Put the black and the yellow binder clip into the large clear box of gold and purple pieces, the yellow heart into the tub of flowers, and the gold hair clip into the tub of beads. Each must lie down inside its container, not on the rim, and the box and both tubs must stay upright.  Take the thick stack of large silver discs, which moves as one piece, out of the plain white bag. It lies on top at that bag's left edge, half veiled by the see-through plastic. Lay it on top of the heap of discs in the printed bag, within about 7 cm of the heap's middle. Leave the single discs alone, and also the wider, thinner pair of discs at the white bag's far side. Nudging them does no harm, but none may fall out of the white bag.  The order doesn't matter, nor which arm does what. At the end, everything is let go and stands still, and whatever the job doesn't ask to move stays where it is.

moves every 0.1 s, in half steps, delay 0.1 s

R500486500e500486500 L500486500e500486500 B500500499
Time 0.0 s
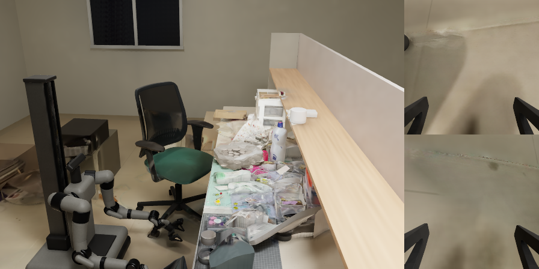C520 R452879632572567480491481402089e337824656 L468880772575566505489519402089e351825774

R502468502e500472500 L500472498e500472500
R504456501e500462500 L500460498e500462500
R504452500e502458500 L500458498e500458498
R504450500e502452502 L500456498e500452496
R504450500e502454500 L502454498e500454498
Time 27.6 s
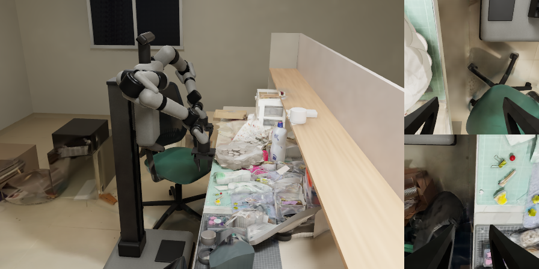C520 R501683615500600500599500488035e433581593 L502691729500600500401500512067e474599794

B518498500
B518498500
B518498500
B519498500
B519498500
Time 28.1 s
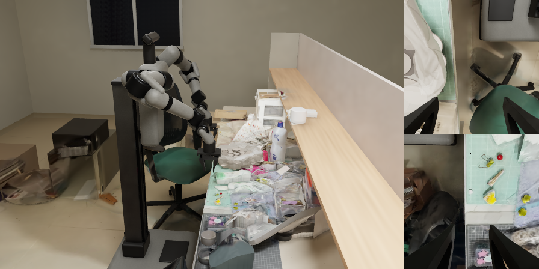C520 R507683614500600500599500488035e439581592 L508691728500600500401500512067e480599793

B519498501
B519498501
B519498500
B519499500
B519499500
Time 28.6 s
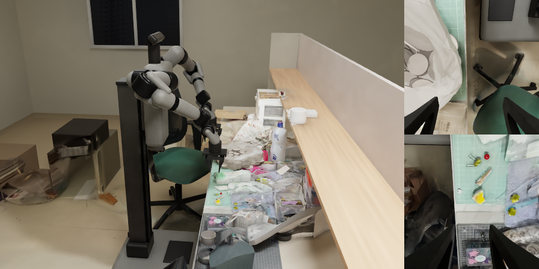C520 R514683613500600500599500488035e445581591 L514691727500600500401500512067e487599792

B519499500
B519498500
B519498500
B519498500
B519498500
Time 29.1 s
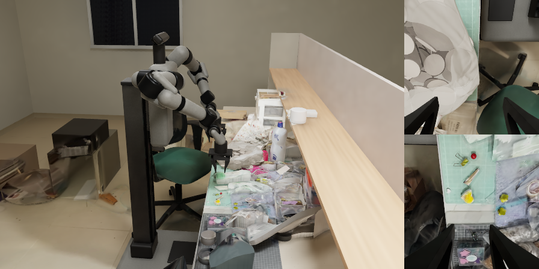C520 R519683613500600500599500488035e451581591 L520691726500600500401500512067e492599791

B519498500
B519498500
B519498500
B519498501
B518498500
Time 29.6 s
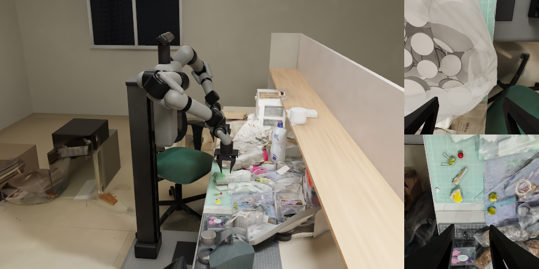C520 R526683612500600500599500488035e457581590 L526691725500600500401500512067e499599790

B518498500
B518499500
B519499500
B519499501
B519498500
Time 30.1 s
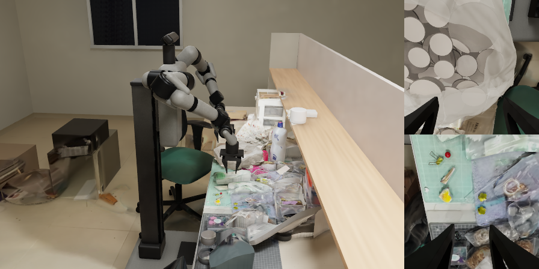C520 R531683611500600500599500488035e463581589 L532691724500600500401500512067e504599789

B519498500
B519498500
B519498500
B519498500
B519498500
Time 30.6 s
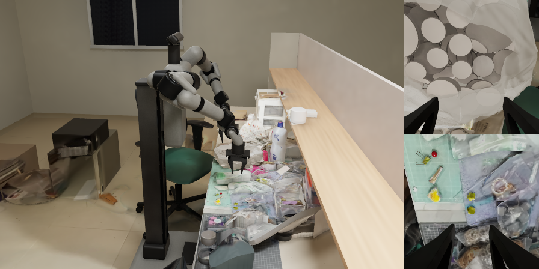C520 R537683610500600500599500488035e469581588 L538691723500600500401500512067e510599788

B519498500
B519498500
B519498501
B519499501
B519499500
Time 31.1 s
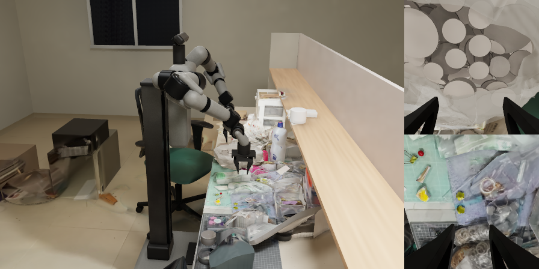C520 R544683609500600500599500488035e476581587 L545691722500600500401500512067e517599787

B519499500
B514499500
B509499500
hold
hold
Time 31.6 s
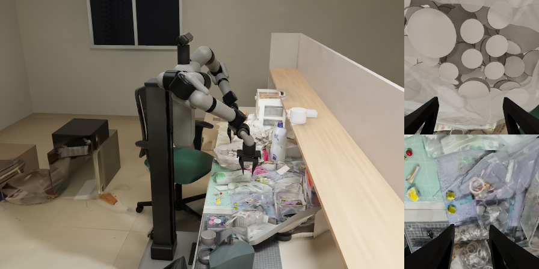C520 R549683608500600500599500488035e480581586 L549691722500600500401500512067e521599787

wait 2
L498504502
L498510504
L498512504
L498512504
L500514504
L501512506
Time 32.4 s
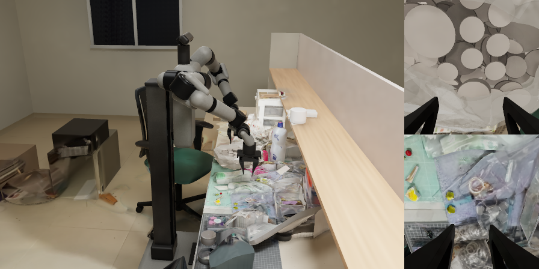C520 R549683608500600500599500488035e480581586 L549693723499600500401499512067e521600787

L499512506e504494496
L500512504e505494495
L498510504
L504508500
L502512504
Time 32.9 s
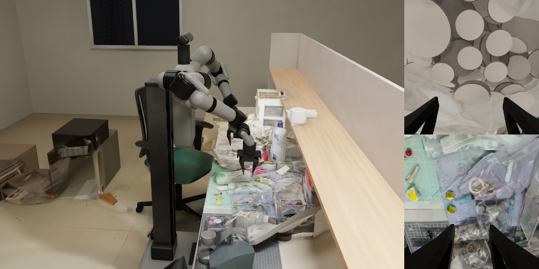C520 R549683608500600500599500488035e480581586 L549696724500600500401500512067e521600787

L500510504
L498510504
L498514504
L499514506
L501512506
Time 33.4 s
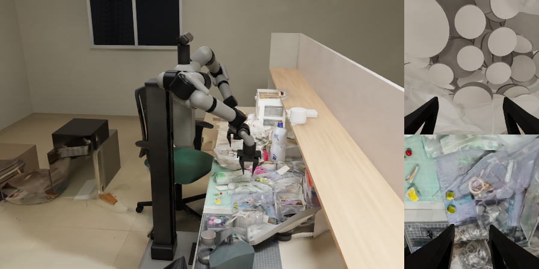C520 R549683608500600500599500488035e480581586 L549699725499600500401499512067e521601787

L501512506
L501510508
L503510508e504496498
L505512509
L501510508
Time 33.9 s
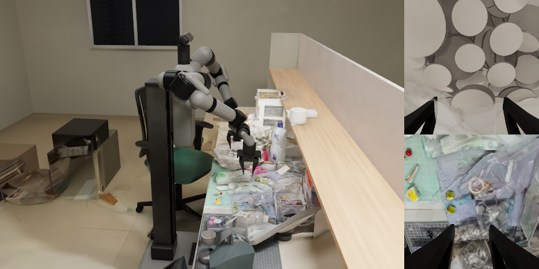C520 R549683608500600500599500488035e480581586 L549702727500600500401500512067e521601787

L500506500
L500510500
L500510500
L500510498
L498510496
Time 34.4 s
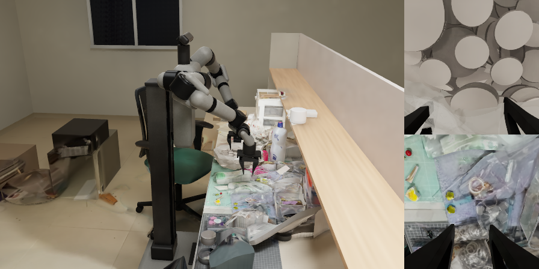C520 R549683608500600500599500488035e480581586 L549704728500600500401500512067e521602786

L498510498
L500510496
L500510496
L500500500
L500500500
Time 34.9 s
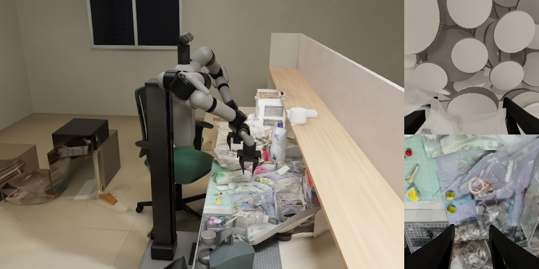C520 R549683608500600500599500488035e480581586 L549706728499600500401499512067e521603786

L500498500
L500496498
L500494498
L500494500
L500496502
L498496504502498500487
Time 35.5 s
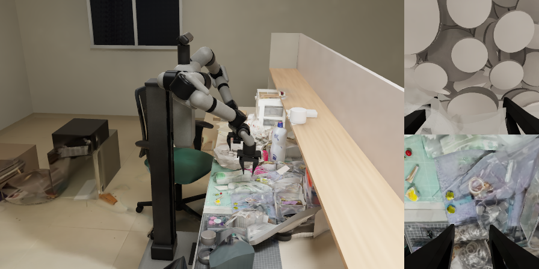C520 R549683608500600500599500488035e480581586 L549705728499600500401499512067e521602786

L496494504502498500487
L496496502500500500460
L498498502500500500460
L498498500500500500460
L498498500500500500460
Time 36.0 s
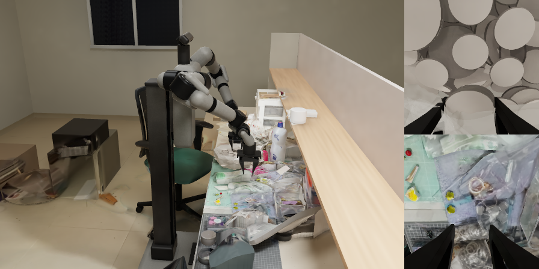C520 R549683608500600500599500488035e480581586 L549705729500600501401500511046e521602786

L498498500500500500460
L496482486
L495468470
L509438491500514500490
L518418516498526502490
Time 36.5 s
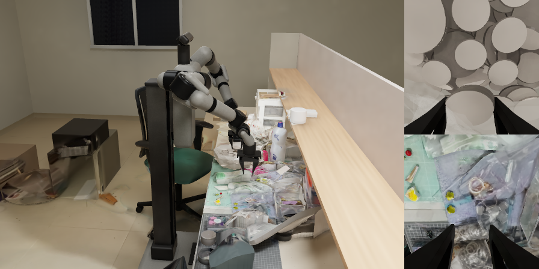C520 R549683608500600500599500488035e480581586 L548699725498600500401498515046e520598787

L541440554502524496490
L549474571504520496490
L532496569504516502490
L531500575504516502490
L540496570502518498490
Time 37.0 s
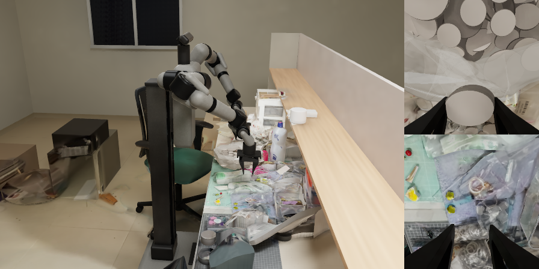C520 R549683608500600500599500488035e480581586 L556692737499600499406499535046e516584790

L540496570502516498490
L544492569502516498490
L540494568502516500490
L540494568504516500490
L540498568504516500490
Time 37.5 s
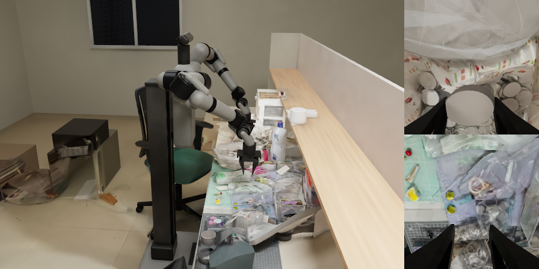C520 R549683608500600500599500488035e480581586 L565692753499600499413500549046e513580792

L540500568502518500490
L538502568502516500490
L534514563502516500490
L531526557502518500490
L530528547500518500490
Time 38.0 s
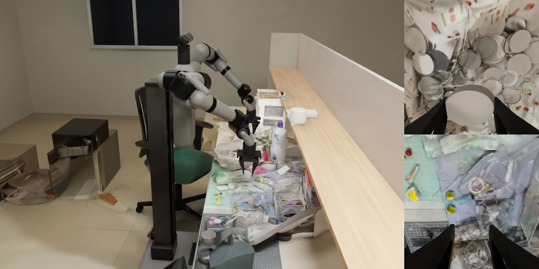C520 R549683608500600500599500488035e480581586 L574694771500600501422499562046e514581792

L521518522498512498490
L518518516498508498490
L516520518498508500490
L518520520500508500490
L512516515500508500490
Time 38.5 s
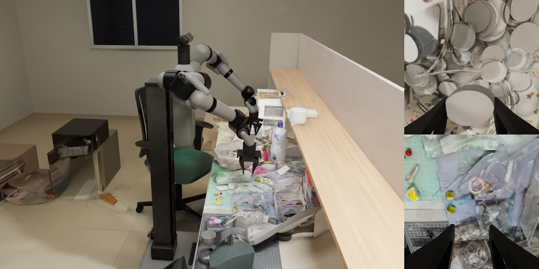C520 R549683608500600500599500488035e480581586 L579699777500600501427499569046e518586791

L511514507498506498490
L511510507498504498490
L511510509500504498490
L511508507
L511508505500504500490
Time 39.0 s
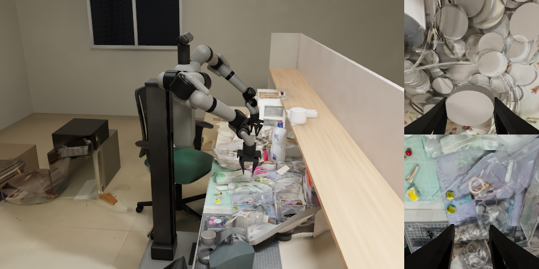C520 R549683608500600500599500488035e480581586 L581701780500600501430499571046e519589790

L509508505
L506504503
L504502498
L504500498
L504500498
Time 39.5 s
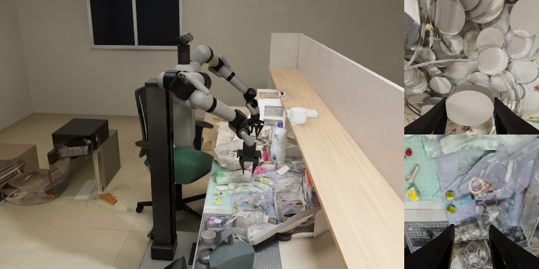C520 R549683608500600500599500488035e480581586 L581702781500600501431499572046e520591789

L504500500
L504500500
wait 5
L500504498
L498510498
L498510498
L498510500
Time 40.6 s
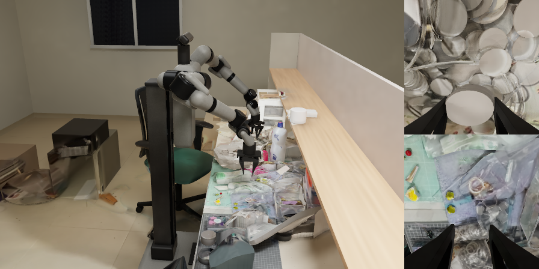C520 R549683608500600500599500488035e480581586 L581704780500600501431499573046e521592789

L500510500
L498510500
L498512500
L500512502
L502508502
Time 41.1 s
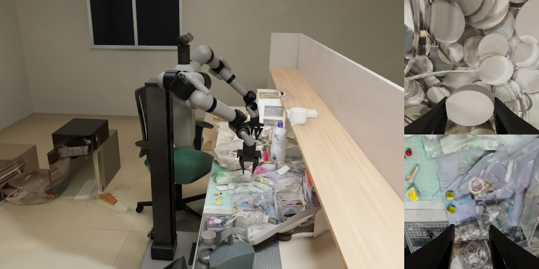C520 R549683608500600500599500488035e480581586 L581707780500600501432499573046e521594789

L502510500
L502512502
L500508500
L500508500
L502510502
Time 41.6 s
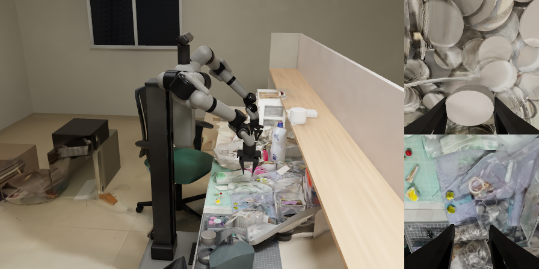C520 R549683608500600500599500488035e480581586 L581710780500600500432499573046e522596788

L500512502
L500510500
L502506500
L502506500
L500508502
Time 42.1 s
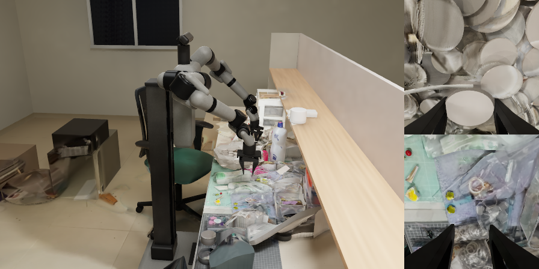C520 R549683608500600500599500488035e480581586 L581712780500600500432499573046e523598787

L500508502
L502508502
L502508500
L500500500
L500500500
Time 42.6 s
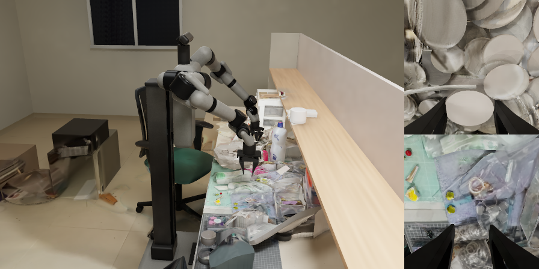C520 R549683608500600500599500488035e480581586 L582713780501600501431500573046e523599787

hold
hold
hold
L496500502
R475512513500512500490 L496500502500500500514
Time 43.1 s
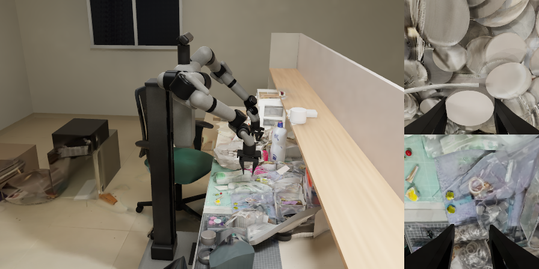C520 R549683608500600500599500488035e480581586 L582713780501600500431500573046e523599787

R450526524500524500490 L498500500500500500512
R440532535502524504495 L496500502500500500511
R443530529500524502500 L498480500
R445528529500528500500 L498460500
R444530535502524502500 L500452502
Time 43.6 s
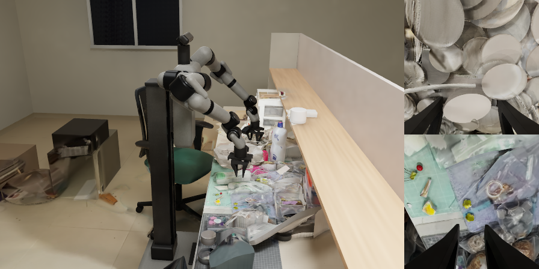C520 R538689612501600498595499469025e480582586 L581713780500600500431500573056e523598787

R450526534502524500500 L507444505
R455524531500526498500 L503442506
R451524532502524500500 L497448506
R453530532502526500500 L491440511
R449534530500528502500 L483436510
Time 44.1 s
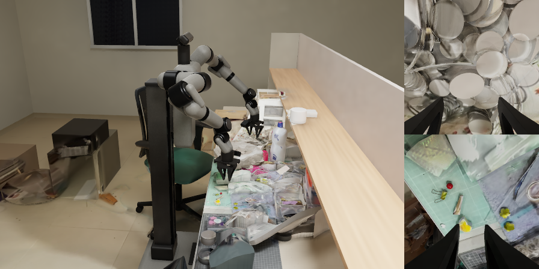C520 R525697620501600499585499448025e478588587 L580702780500600500432500573056e519590790

R455534525500524502500 L483440512
R471520511500514502500e505506505 L493460511
R485522506500510502500e509506507 L491468507
R512518499500510496500 L486468504
R524516499499512492500 L489468505
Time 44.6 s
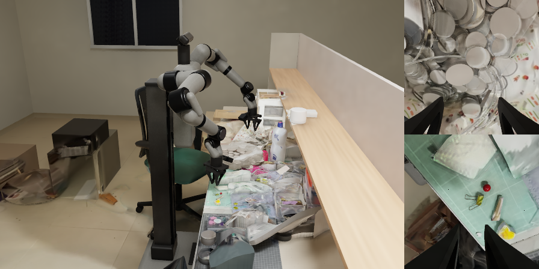C520 R516705624499600499575500434025e478595588 L576692781500600500432500573056e514581792

R498520504500512500500 L493470509
R496518504500508500500 L493476505
R498514502500506500500 L492478501
R498514500500508500500 L492478501
R498514502500508498500 L492478503
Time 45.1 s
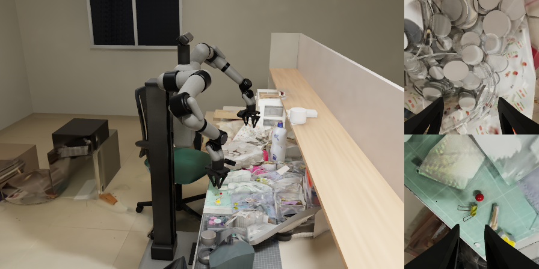C520 R516709625498600499570500429025e479599588 L574687783501600500431500573056e511577793

R498514502500508498500e508504503 L492478503
R498508502e508498503 L494484503
L498490498
R510496499 L498494498
R506496499 L500494498
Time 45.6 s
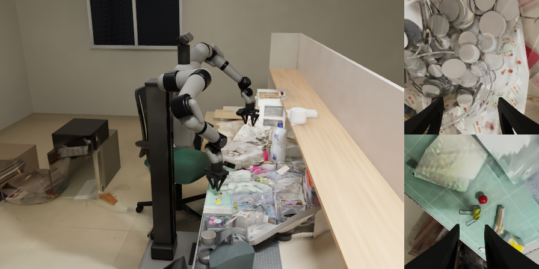C520 R515711625498600499568500427025e480600589 L574685783501600501431500572056e510576793

R504496502 L500494498
R504496502 L500492498
R502498500 L500494498
L500496498
hold
hold
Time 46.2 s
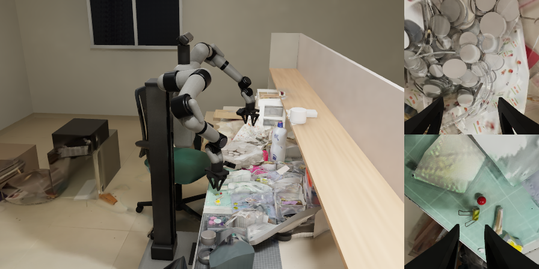C520 R515711625499600499568500427025e480601589 L574685783501600500431500572056e510575793

hold
R502504498
R504510498
R502510498
R498512498502500502500
R500514496
R499512494
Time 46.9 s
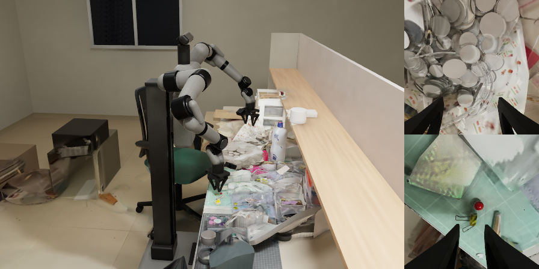C520 R516713625499600500567500426025e480602589 L574685783501600500431500572056e510575793

R498512498
R498514500
R498512498
R498510500
R496512498
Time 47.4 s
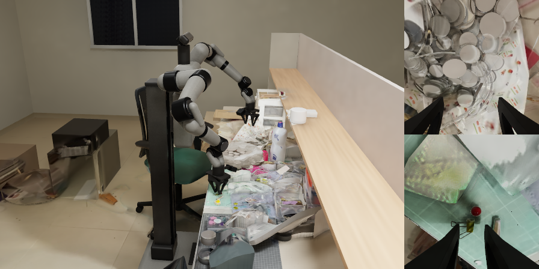C520 R517716624499600500567500426025e480604589 L574685783501600500431500572056e510575793

R496512498
R496512498
R498510500
R498510500
R496508500
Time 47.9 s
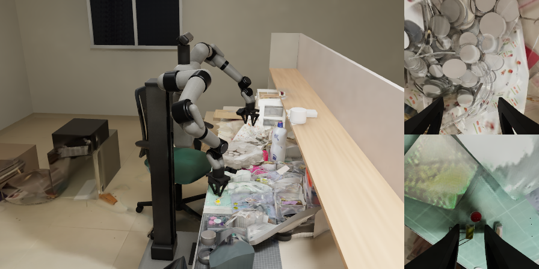C520 R517718624499600500567500426025e480606590 L574685783501600500431500572056e510575793

R496510498
R500500500
hold
R498498500
hold
R498496500
R496494498
R496494496
R496494498
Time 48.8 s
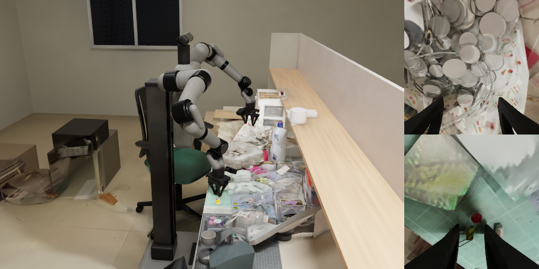C520 R517718624499600500567500426025e480606590 L574685783501600500431500572056e510575793

R494496499
R494498501
R494498499
R494498499
R496498500
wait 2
R500498500500500500474
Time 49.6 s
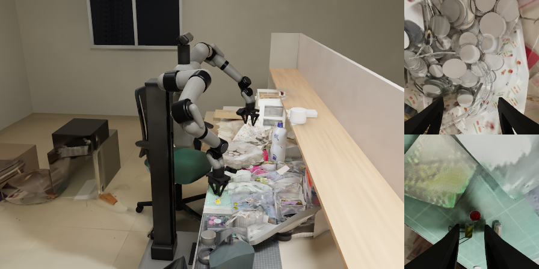C520 R517718624499600500567500426025e480605590 L574685783501600500431500572056e510575793

R500498500500500500474
R500498500500500500489
R500498500500500500494
R500498500500500500494
R500498500500500500494
R500454498497494492494
R500410498496486484494
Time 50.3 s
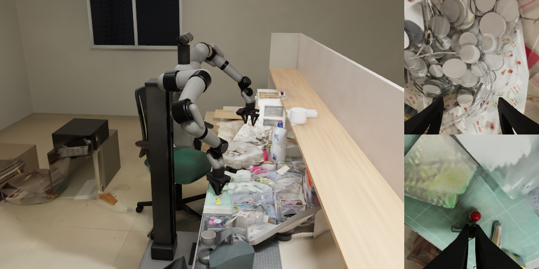C520 R517715625501600500568499427006e480602589 L574685783501600500431500572056e510575793

R523400489493480479494
R543410475489478477494
R562446477492482483494
R565480484495486491494
R571498484495488493494
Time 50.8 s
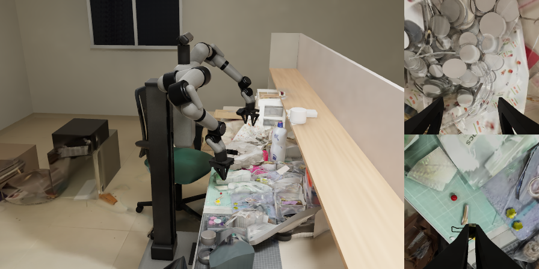C520 R526697623515599497578486439006e479588588 L574685783501600500431500572056e510575793

R577496483495488491494
R577498483495488493494e529508507
R575498483495488493494e531506508
R581492486495486491494
R587490490497486488494
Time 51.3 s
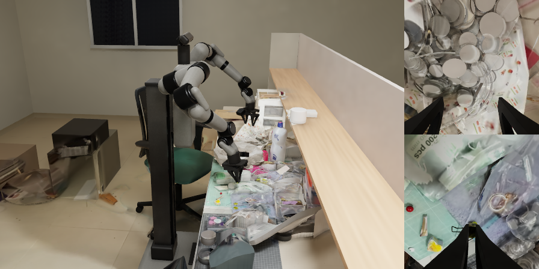C520 R544697618521597494583479449006e484591589 L574685783501600500431500572056e510575793

R581496486497486490494
R575498485495488491494
R577496489495488491494
R577496491497486492494
R579496487497486492494
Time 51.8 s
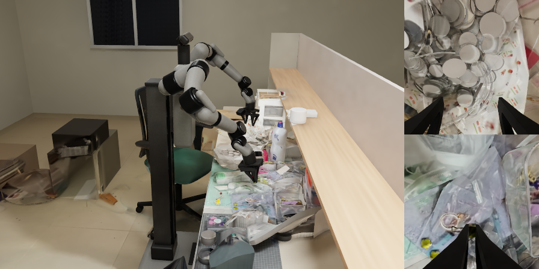C520 R561697615528596493586472458006e489595590 L574685783501600500431500572056e510575793

R579496485495488491494
R577496487495488491494
R575496491497486492494
R577496487495486491494
R577494487495488491494
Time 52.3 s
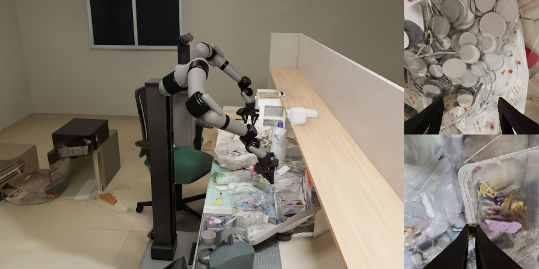C520 R581696610537593493588463470006e496601593 L574685783501600500431500572056e510575793

R568516492498486500494
R562532493497484508494
R538524498499490506494
R517528508501492512494
R507538505502490520494
